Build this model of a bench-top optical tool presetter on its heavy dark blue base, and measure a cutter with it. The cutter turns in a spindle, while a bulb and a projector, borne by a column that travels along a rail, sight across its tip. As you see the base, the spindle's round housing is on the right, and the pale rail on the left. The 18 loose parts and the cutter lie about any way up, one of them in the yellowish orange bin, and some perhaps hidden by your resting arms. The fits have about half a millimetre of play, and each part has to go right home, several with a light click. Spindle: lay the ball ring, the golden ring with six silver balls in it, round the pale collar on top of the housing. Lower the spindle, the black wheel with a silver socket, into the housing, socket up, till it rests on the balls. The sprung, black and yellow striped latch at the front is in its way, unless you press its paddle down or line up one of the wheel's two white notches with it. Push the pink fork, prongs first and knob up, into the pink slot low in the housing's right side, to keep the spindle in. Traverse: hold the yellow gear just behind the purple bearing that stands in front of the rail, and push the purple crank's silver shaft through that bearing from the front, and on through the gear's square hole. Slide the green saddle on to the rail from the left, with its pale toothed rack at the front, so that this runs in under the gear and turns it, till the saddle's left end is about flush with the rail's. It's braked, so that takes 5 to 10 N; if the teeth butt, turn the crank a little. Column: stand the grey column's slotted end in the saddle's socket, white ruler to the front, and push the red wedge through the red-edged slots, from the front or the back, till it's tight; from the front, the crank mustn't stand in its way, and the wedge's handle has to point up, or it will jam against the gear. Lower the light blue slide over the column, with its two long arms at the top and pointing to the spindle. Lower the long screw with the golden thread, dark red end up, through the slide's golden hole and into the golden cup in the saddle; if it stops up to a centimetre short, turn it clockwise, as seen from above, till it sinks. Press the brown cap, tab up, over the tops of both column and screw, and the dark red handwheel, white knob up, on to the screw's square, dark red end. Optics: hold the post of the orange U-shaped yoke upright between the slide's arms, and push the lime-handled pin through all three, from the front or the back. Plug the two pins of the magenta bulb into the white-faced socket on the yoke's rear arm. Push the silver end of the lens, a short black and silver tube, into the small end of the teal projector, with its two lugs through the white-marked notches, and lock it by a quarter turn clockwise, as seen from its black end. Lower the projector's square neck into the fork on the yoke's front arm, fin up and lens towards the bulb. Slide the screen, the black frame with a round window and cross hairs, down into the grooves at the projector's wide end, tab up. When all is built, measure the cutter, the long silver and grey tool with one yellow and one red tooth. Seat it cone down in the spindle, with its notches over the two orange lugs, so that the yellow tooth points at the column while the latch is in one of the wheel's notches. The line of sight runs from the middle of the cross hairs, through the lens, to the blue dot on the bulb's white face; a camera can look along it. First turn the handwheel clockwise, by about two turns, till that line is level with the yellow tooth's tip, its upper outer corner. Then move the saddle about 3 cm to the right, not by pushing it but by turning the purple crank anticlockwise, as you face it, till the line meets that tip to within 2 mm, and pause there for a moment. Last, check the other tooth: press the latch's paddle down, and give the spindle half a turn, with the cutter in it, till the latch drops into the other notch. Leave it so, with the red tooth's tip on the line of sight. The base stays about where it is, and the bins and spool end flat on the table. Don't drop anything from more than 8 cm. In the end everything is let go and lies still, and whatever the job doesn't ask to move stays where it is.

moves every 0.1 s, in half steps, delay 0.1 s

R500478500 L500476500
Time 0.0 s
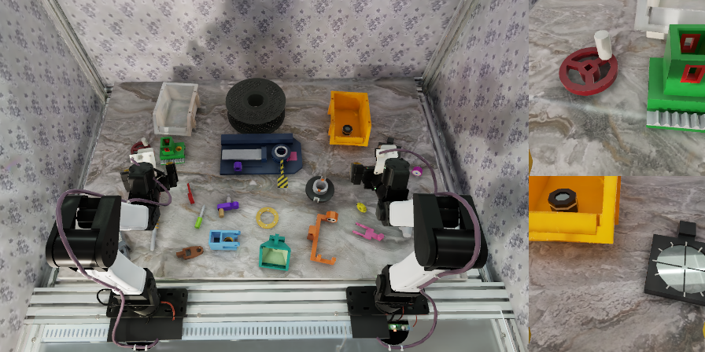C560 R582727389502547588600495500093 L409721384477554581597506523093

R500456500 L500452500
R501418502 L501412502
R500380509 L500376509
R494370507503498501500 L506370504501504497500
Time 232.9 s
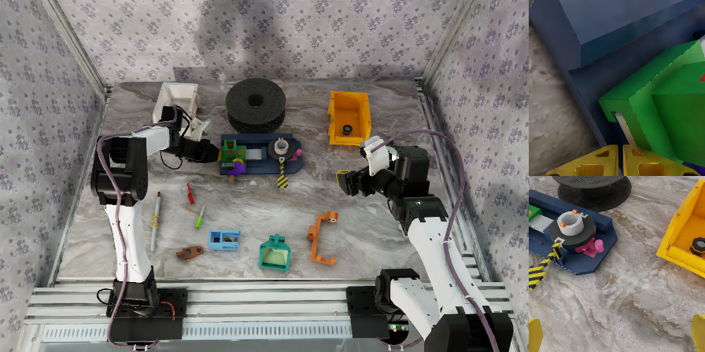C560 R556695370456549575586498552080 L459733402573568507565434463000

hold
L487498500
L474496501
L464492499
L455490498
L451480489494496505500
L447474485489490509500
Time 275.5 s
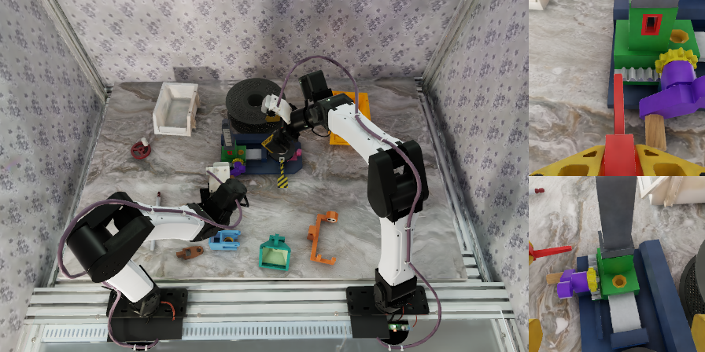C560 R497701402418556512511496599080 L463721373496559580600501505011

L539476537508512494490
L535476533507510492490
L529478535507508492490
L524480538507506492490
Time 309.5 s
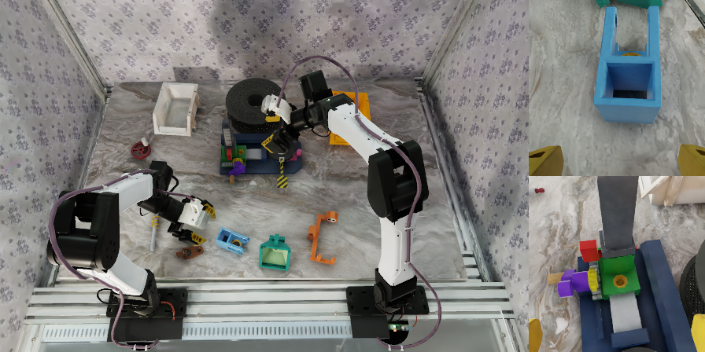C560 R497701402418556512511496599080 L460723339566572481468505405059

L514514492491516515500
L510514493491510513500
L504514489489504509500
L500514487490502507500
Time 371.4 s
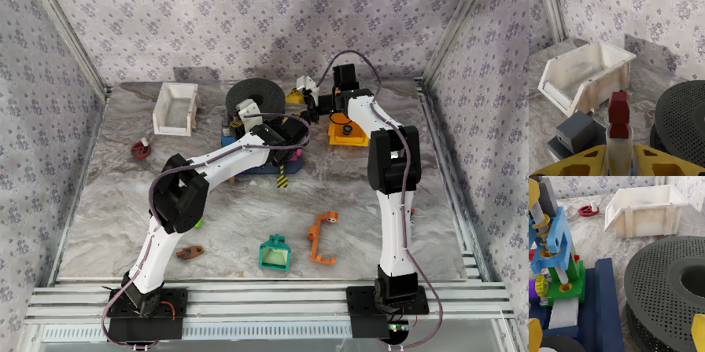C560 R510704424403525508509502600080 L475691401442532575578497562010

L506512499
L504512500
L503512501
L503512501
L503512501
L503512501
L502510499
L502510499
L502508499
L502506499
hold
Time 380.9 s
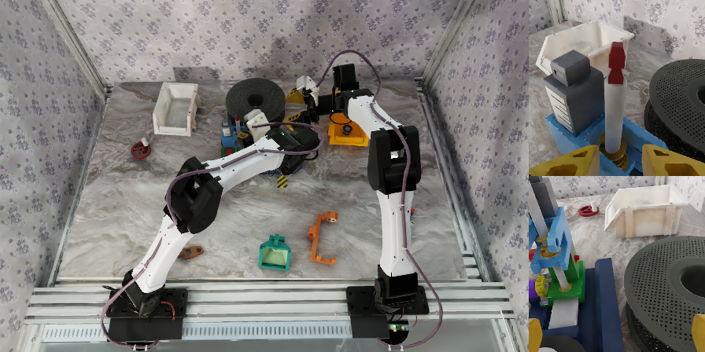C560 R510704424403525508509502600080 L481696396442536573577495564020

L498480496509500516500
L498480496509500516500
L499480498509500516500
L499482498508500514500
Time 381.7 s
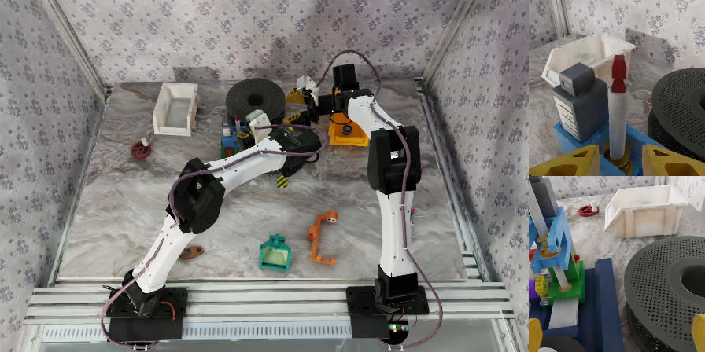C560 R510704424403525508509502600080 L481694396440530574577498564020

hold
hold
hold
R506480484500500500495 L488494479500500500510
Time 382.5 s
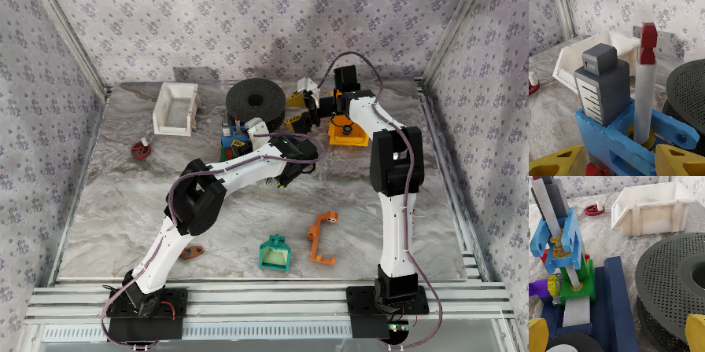C560 R510700419404526508509504599071 L476696389439529574578506563038

R460452422502492490494 L455444446506504484511
R444476416499490487494 L460458457506504484511
R438490416495490485500 L462476460502506486505
R457494440497494488500 L475484474502506486500
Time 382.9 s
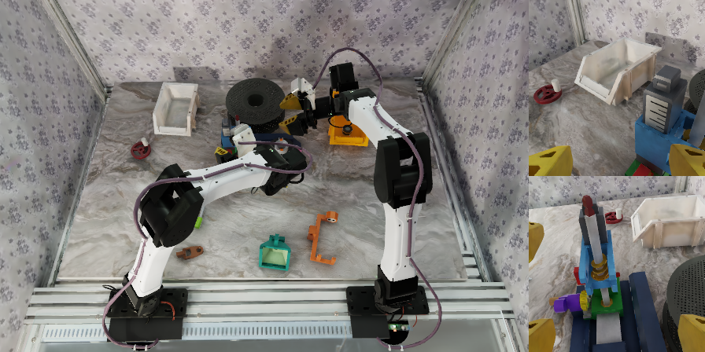C560 R503694407404529503504504600065 L469690380441529575579504561049

R463492442499496487494 L470480468500510487510
R465492437499496487494 L461476458500512485510
R454490422498494486500 L448476444495516485506
R461486439499494489500 L467476462499512483500
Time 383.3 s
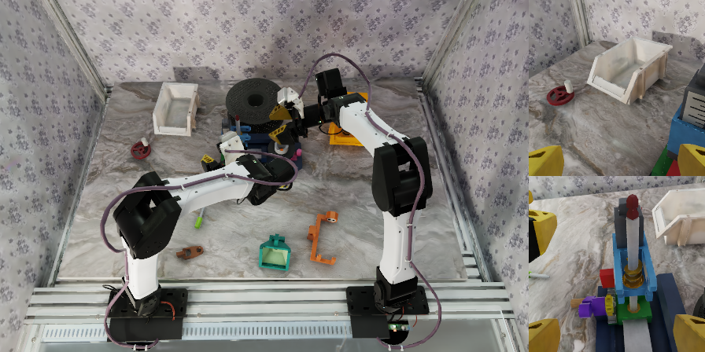C560 R496695399406535499500504600060 L461688373444530577582505557059

R463490438498494490494 L470480463497514484511
R467498436497496488494 L467490460493518485511
R460504422496496486500 L451494445490520487505
R465498437498496490500 L467486462493516485500
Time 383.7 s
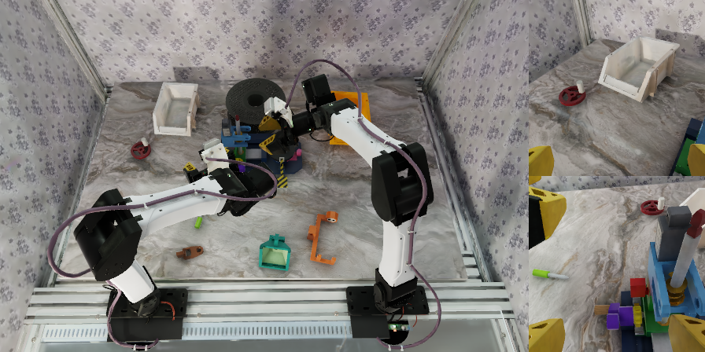C560 R490695389408539494495505600055 L453686366449533579585506552069

R466496439499496489494 L473484464495518485510
R468498440501498488494 L468496459492522486510
R462506427500496487500 L454500446488526488506
R469500442503498492500 L470494463492522486500
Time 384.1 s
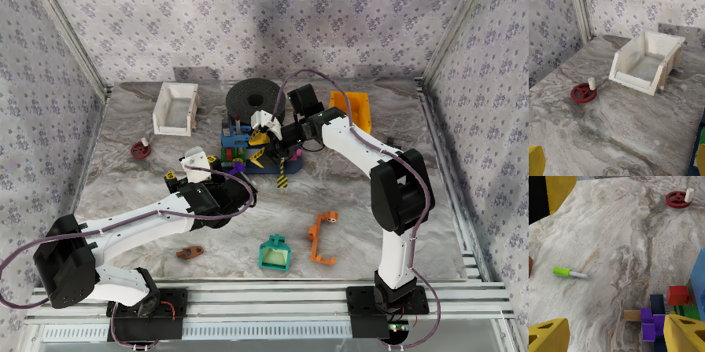C560 R483697377412545488490506599050 L444682358457537582589504545079

R469500446506498493500 L472494467492524486500
R469506446507498492500 L468504464487528491500
R459508435509496491500 L452508454485532491500
R466498450508498494500 L470500468491526489500
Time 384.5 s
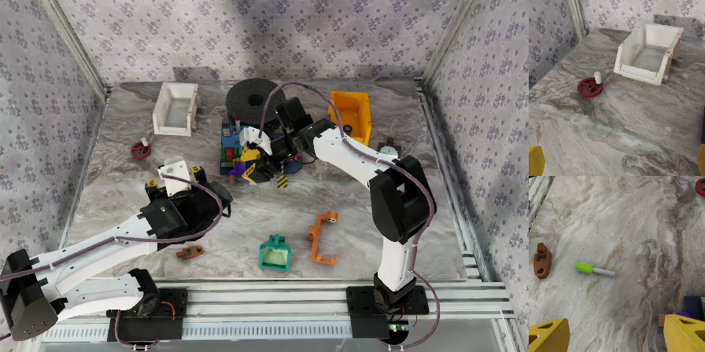C560 R479700368415550485487508599050 L437680352466541585593503536079

R468500453509498496500 L472506478488526492500
R469506455511500495500 L470516483483530497500
R462514440511498495500 L462522480481536498500
R468506453510498498500 L480510485490532492500
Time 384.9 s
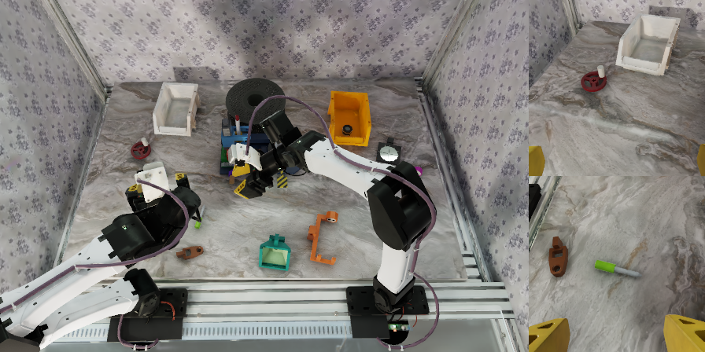C560 R474704358418555482484508598050 L428680348473546584596503529079

R469506457511498499500 L497510493490536493500
R468508459513500499500 L505518502488538497500
R464516444513498499500 L495516504491538495500
R467506456512498501500 L511504504499534492500
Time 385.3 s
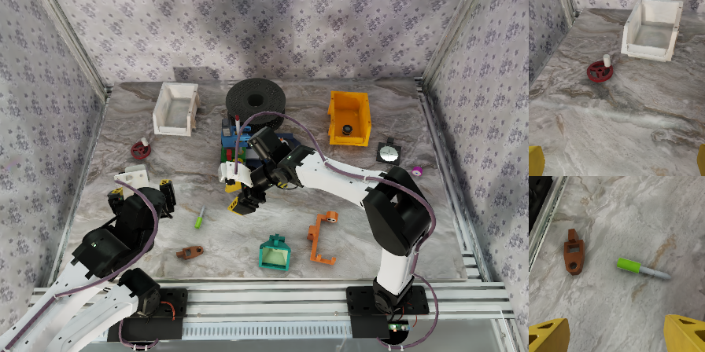C560 R470710348422559480480507598050 L420682346478553582597505523079

R469508461512500501500 L523498512502538490500
R468512464514502502500 L528496518503540492500
R461524448513500500500 L511494519505536491500
R468514458512500501500 L522486519511534491500
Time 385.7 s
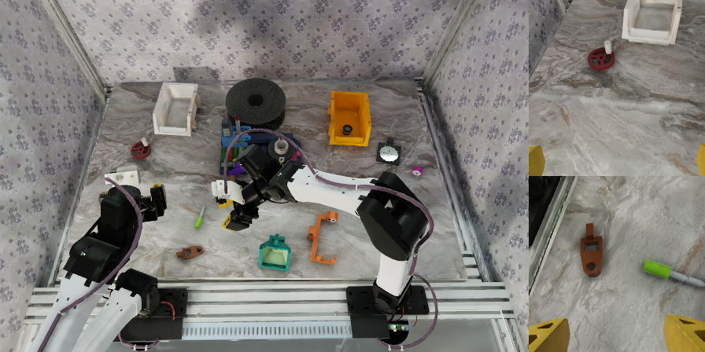C560 R467715339425562478476506597050 L416684346483559579598505517079

R466516465512500503500 L528482522515538489500
R466526469512502503500 L527478530516540491500
R461542454512500501500 L510476533517538490500
R466534465509500500500 L519472533519536494500
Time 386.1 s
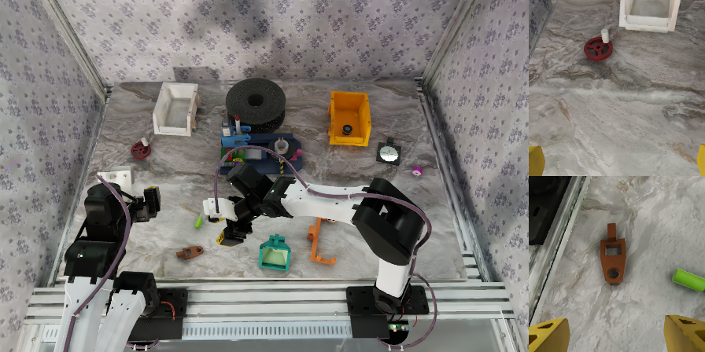C560 R463718332426564478473502596050 L413686347489563577599503512079

R459548483507502501500 L514478551517544494500
R455560503507506501500 L506478566518548496500
R456556505505506502500 L494474564521540497500
R459544506506504504500 L510464570529538500500
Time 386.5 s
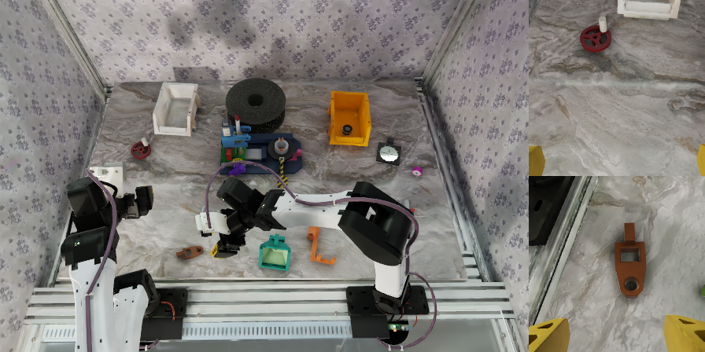C560 R459728328429567478472502596050 L407692351497570571600498507079

R460520509506504508500 L524448572535538504500
R460510514507504510500 L520446572537530505500
R460506514506504508500 L515448568535524504500
R462502513506504508500 L516446559533520505500
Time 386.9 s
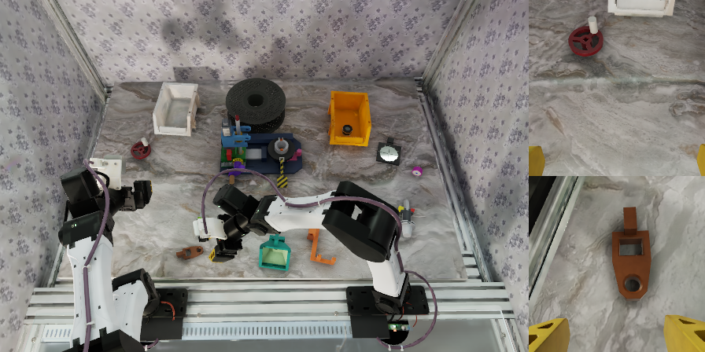C560 R457732329429567479473502596050 L407694358503569572600497498079

R467496509506504508500 L517444552533520505500
R472494506506504508500 L515444548533518505500
R474492505506502508500 L513442547533516505500
R475494507503502507500 L514444546532516503500
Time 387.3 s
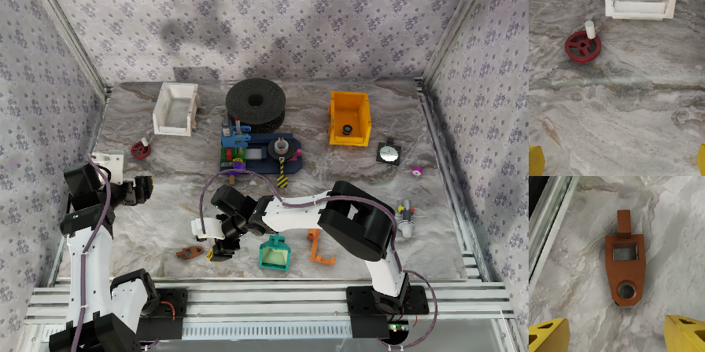C560 R456732329428567479473501596050 L407695361505569572600497497079

R477494506503502507500 L514446546532516503500
R477494506503502507500 L514444544532514503500
R480494505505502506500 L514442540532514503500
R486494504 L516442535529514502500
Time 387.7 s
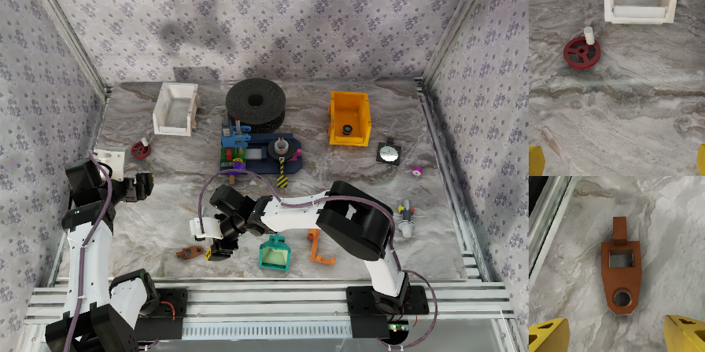C560 R453732329427565480473499596050 L407695364505569573600497495079

R493496503 L514444531529512502500
R497498503 L513444529529512502500
L513442529529512502500
L512444527529512502500
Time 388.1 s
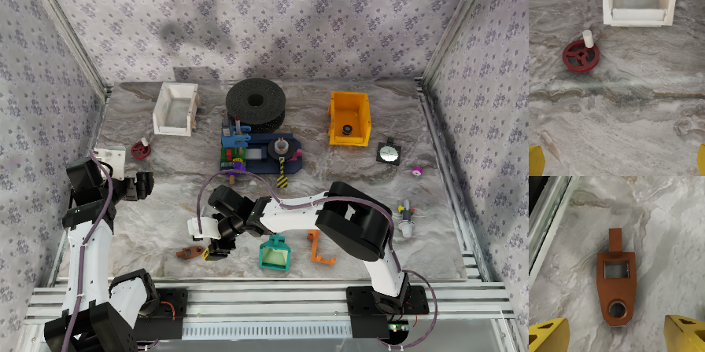C560 R452731330426565482474498596050 L407695365505568573600498495079

L513448525527512501500
L511454519522510501500
L508462514519508502500
L504470509514504502500
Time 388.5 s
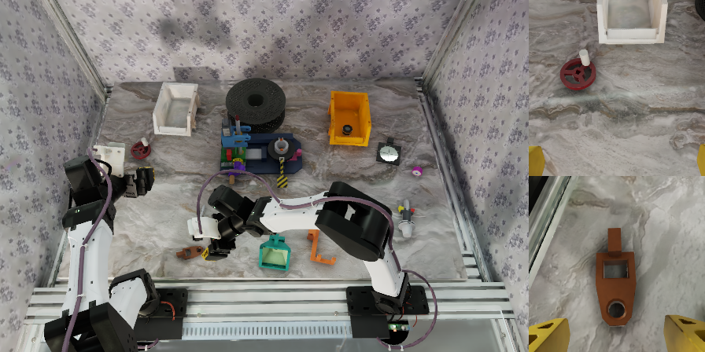C560 R452731330426565482474497596050 L409691367509562578600498491079

L501480506508502503500
L499492503
hold
hold
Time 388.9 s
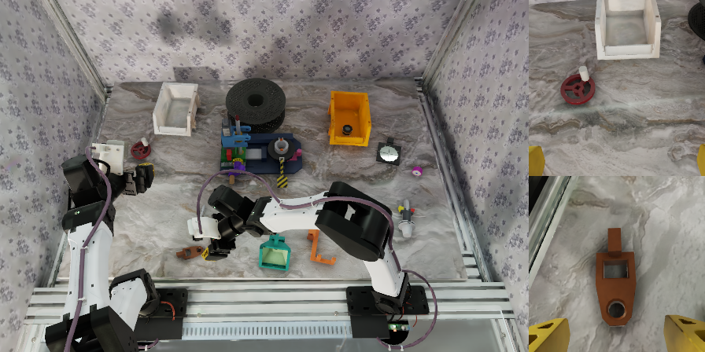C560 R452731330426565482474497596050 L409688368509559581599499490079

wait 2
L499504498
L499506498
L499506498
R487514495499498494500 L499506498
R474526492499496489500 L497506499
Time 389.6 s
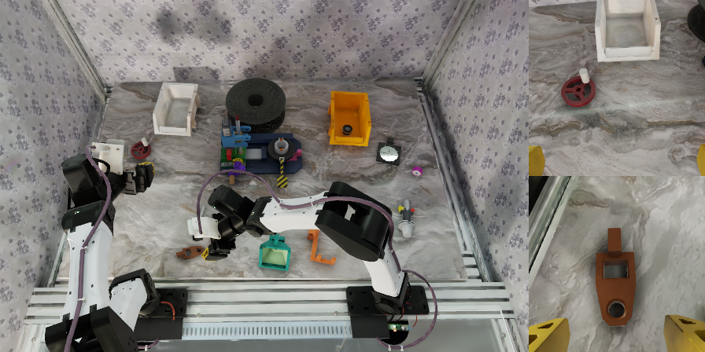C560 R451732330426564482474497596050 L409688368509558581599499489079

R476528491499496489500 L497506499
R487534486499496487500 L497506499
R496532486499498487500 L497506499
R492528488499498489500 L497506499
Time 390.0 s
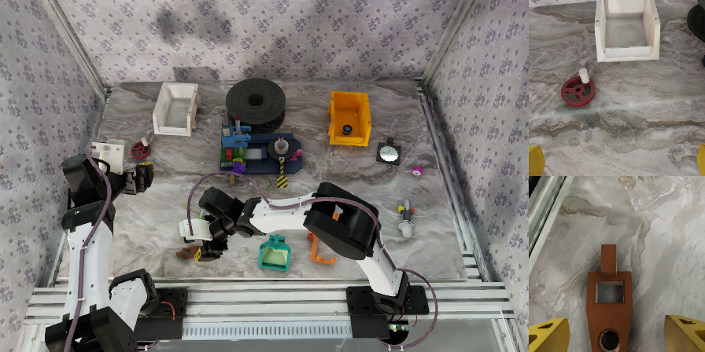C560 R447735330428566481472498596050 L409688368509558581599499489079

R495522489500498491500 L497506499
R498520490499500494500 L497504499
R499520492499500494500 L499504498
R496522491499500494500 L499504498
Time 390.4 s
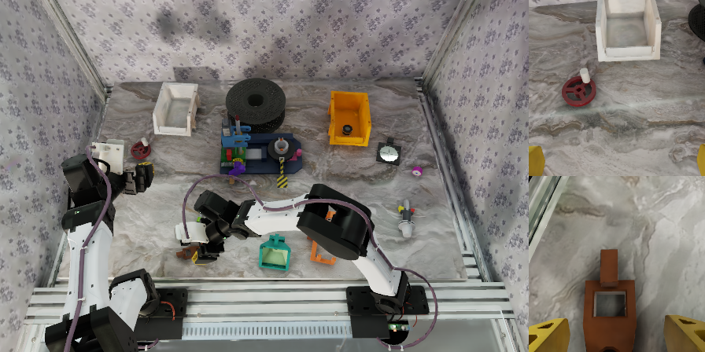C560 R445737329429567481472497596050 L409688368509558581599500490079

R497516493 L499504498
R496514491 L499504498
R495512494 L499504498
R495510494 L499504498
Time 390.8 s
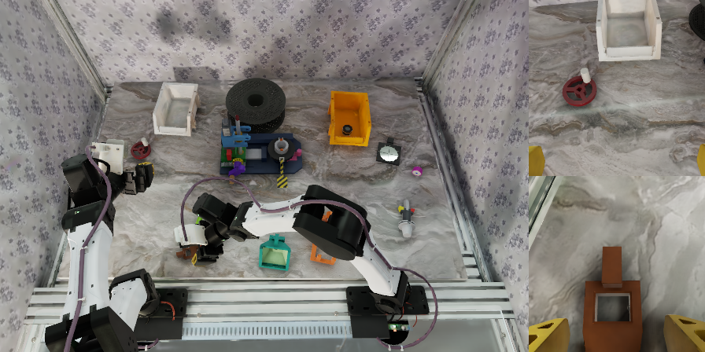C560 R444739328430568481471498596050 L409688368509558581599500490079

R498508495
R500508496
R500508496
R500508496
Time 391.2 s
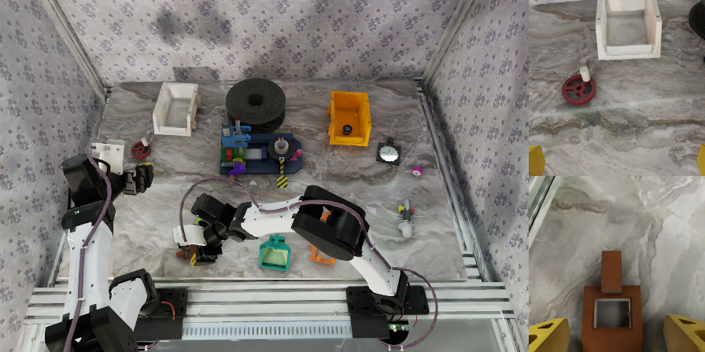C560 R444739328429568481472498596050 L409688368509559580599500490079

R500508496
R503506497
R503506497
R504508498
R504506498
R504506498
R504506498
R504506498
R504506498499500498485
R504506498499500498485
